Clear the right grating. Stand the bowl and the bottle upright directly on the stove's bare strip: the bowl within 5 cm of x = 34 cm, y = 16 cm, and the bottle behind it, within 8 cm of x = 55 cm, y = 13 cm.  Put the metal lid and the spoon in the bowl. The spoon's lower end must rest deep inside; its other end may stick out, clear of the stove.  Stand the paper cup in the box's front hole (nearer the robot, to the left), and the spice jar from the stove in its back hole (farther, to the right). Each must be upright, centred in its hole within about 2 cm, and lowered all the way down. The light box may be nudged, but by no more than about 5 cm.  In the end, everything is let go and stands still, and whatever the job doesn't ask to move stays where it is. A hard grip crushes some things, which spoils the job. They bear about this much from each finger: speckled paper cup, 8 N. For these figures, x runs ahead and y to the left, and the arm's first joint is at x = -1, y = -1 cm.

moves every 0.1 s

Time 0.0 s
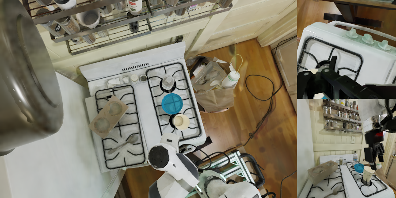C584 R530743207526595483417513446087e596649136

R505505513501503503491
R510510526502505506491
R514515538503507508493
R518519545503508510490
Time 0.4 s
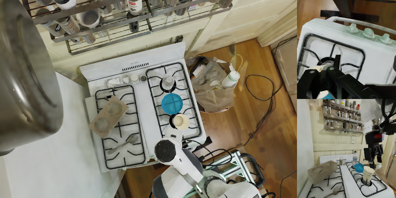C584 R532745213520597483413509451076e596649137

R520520548503508510490
R519520547504507510493
R519519546504507509491
R518519546504507509490
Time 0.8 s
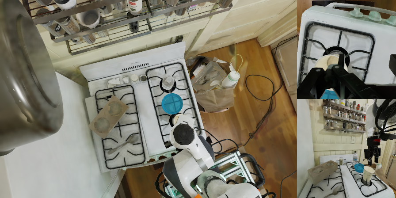C584 R537750226509598485409502459064e595648140

R518519545504507509490
R518519546504507510488
R517520545504508510491
R516519544503508510493
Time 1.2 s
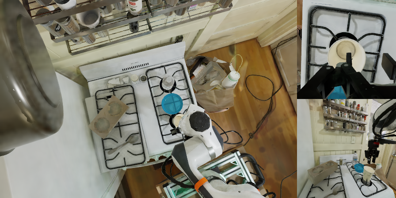C584 R543755239499599488406495466048e594647145

R515519544503508511491
R515519545503508511491
R515519546503508511493
R514520547503507510491
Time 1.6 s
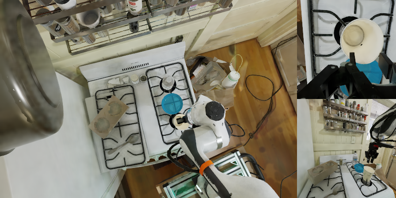C584 R548761251488599492404486475039e592646152

R512520548503506508491
R510519546503505507492
R507515537502503505500
R505514532501502504500
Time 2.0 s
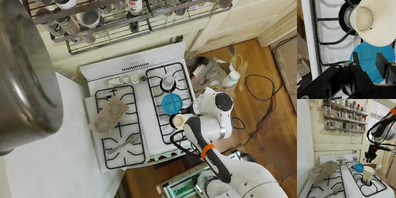C584 R551766261481598495404480479031e590646161

R503513529501501503500
R502512527
R502511524
R502510522
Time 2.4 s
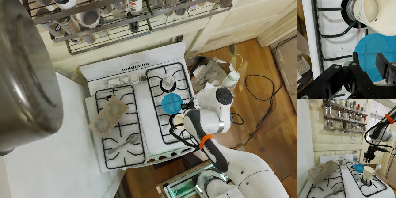C584 R551770267480598495404479480031e587646168

R502508519
R502506518
R503506516502501501500
R503505516
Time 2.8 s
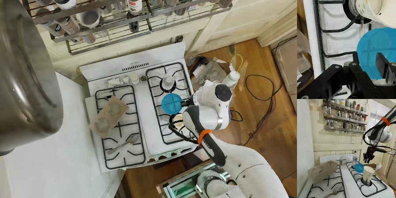C584 R552772270480598495404479481031e586647172

R503505515
R502504512
R502502510
R502501508
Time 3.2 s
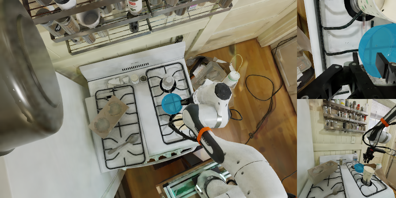C584 R552773272480598495404479481031e585647173

R502500507
R502500507
R502500507
R502500506
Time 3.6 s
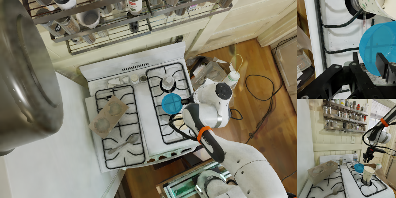C584 R552773272479598496404479481031e585647174

R501500504
R500500502
hold
hold
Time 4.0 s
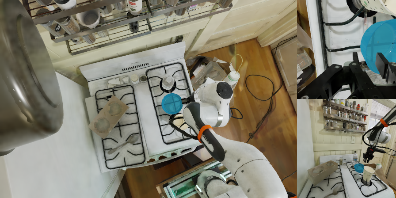C584 R553773274479598496404479481031e585648175

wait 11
R493508502500500494500
R486516506501500487500
R486528506501500487500
R486537505500501490500
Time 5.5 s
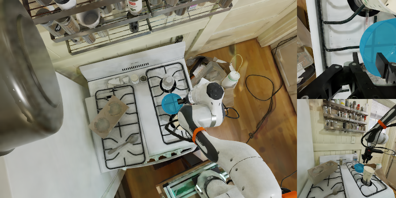C584 R549776274486599497403486480031e583648177

R492537504500501494500
R498534504500501496500
R501523504500501497500
R500514502
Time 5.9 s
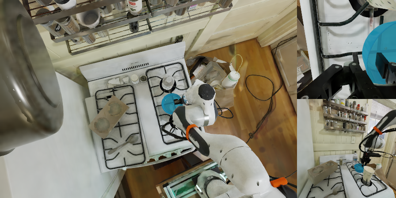C584 R548786274489599497403489480031e579650183

R499507502
R498503501
R498501501
R498501501
R498501501
R498501501
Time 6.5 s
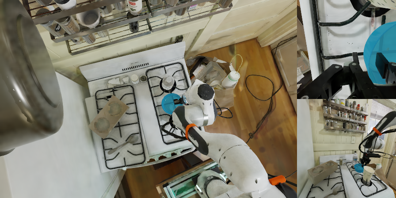C584 R548787275489599497403489480031e579651184

R499501501500501498470
R500501500500500498470
R501501501500500498473
R503501501500500499482
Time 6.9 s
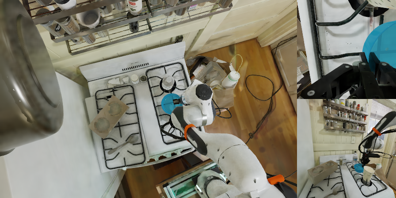C584 R547787275490599497402490480007e578651185

R503500501500500499491
R503501500
R503501499
R502502498
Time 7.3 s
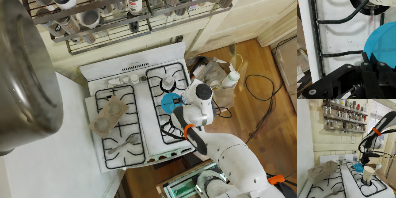C584 R547787275491600498402490480005e578651184

R502502498
R502502498
R502502498
R502502498
R498486498499501500496
R494470498
R482468489499503502496
R469467480500505503496
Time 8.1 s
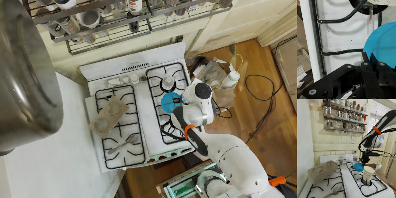C584 R546784275492600498402491483005e579651183

R460470471500507504496
R465476471500505504496
R465479467500506504496
R466480465500507505496
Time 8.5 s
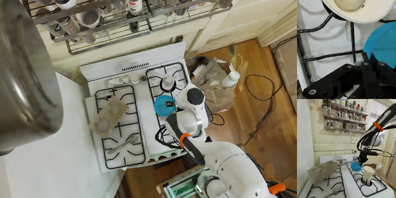C584 R536780269490599498401490489005e579649178

R463480463500508505496
R468481468500506505496
R469483465501507506496
R472485461501508507496
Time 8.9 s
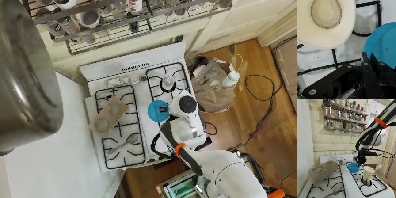C584 R527778261489599498401489495005e579648173

R471486455502510507496
R477486462502508506496
R482488459502508506496
R488490456502509507496
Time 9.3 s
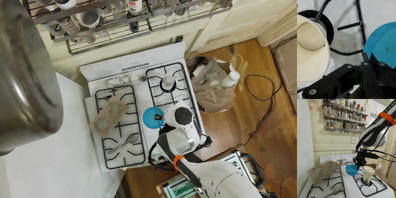C584 R521778251486599498401486503005e581647167

R491493451502510507496
R493493458503508506496
R498494456503508506496
R501495455503508506496
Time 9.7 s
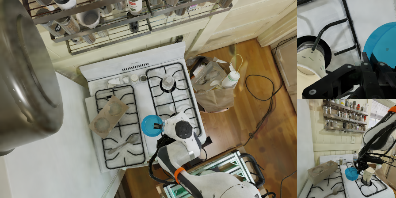C584 R520780239483599500402484510005e584646160

R505497451503509507496
R504495460503507506496
R505499460503507506496
R506503461503507506496
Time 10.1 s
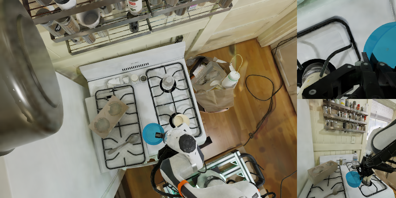C584 R521782228481598501403481516005e588646154

R506507461503507506496
R505505467503506505496
R503507478503505504496
R501508488503504504496
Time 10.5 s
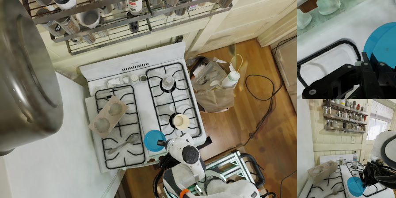C584 R523787218479598502404479521005e591646150

R499509495503503503496
R498510497502502503496
R498510499
R498509500
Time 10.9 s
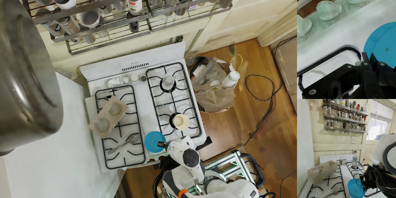C584 R523791216478597504405478524005e589646153

R498508502
R498507502
R498507502
R498504502
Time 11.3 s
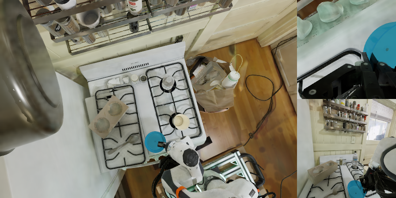C584 R523794215478597504406478524005e587646156

R497501503e493500501
R497498504e495500497
R497497504
R497497504
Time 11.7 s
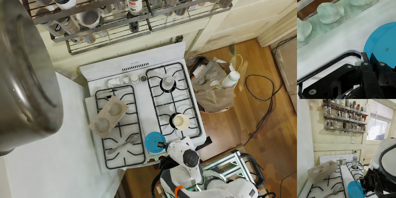C584 R523795215477597504406477524005e585646156

R498497505
R498497505
R498497504
R498498503
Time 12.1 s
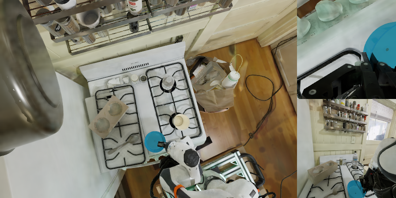C584 R523794216476597505406476523005e585646156

R499499501
hold
hold
hold
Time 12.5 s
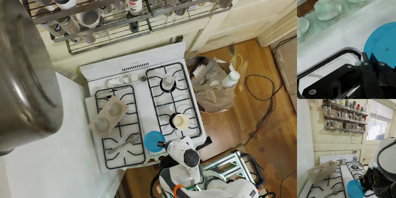C584 R522794216476597505406475523005e585646156

R500500500500500500522
R500500500500500500522
R500500500500500500520
R500500499500500500511
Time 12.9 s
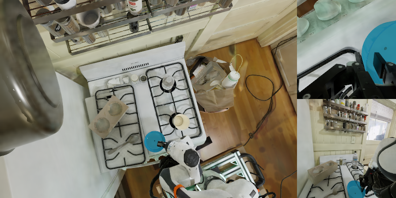C584 R522794216476597505406475523025e585646156

hold
hold
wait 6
R504486499
R507472498
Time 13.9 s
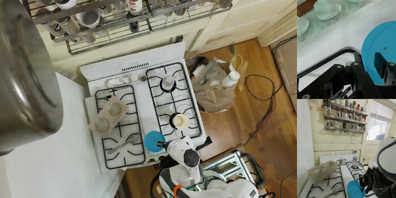C584 R522793216476597505406476522026e586646154

R500459496499505499500
R492450493498511498500
R479457491497516496500
R469469492497520495500
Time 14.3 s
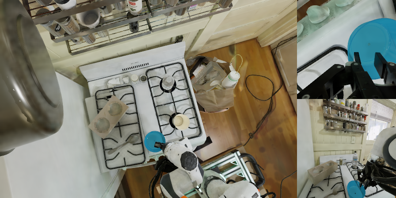C584 R518784216477597506407476529026e591647144

R471483494496518494500
R468492496495519493495
R464497498494521493495
R467499500494519493495
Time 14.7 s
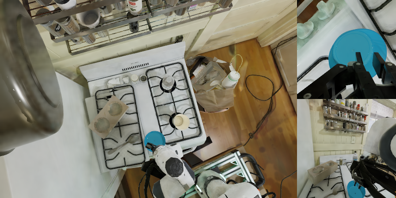C584 R507778213482598508414480547021e586647141

R462500499493519493494
R460499499493521493494
R464499500494519494500
R461498500494520493500
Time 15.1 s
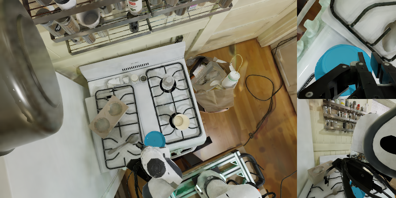C584 R495778212487599507423486562015e579647148

R459498500493521493500
R464498500494518493500
R461499501494519494500
R460500502494520493500
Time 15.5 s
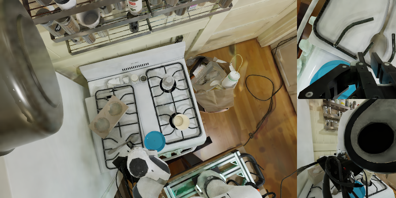C584 R483777211492600505435491575015e573647157

R463500502494519493500
R466506505495515494500
R473511508496511495500
R480514509497508496500
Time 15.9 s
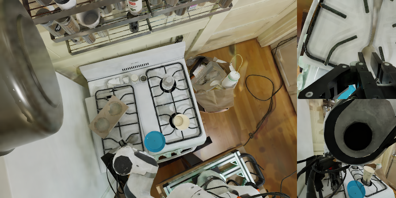C584 R473778211496600502444496583015e568649170

R485514508497507496500
R488511507498506496500
R491508507499505496500
R493507507499504496500
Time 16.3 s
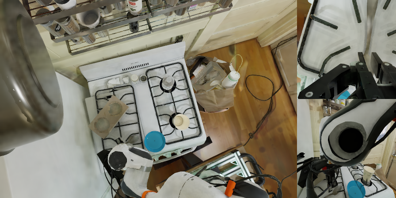C584 R468782212496600500448498585015e565652178

R495506507500504496500
R496506507500504496500
R497506507501503496500
R499504507501503496500
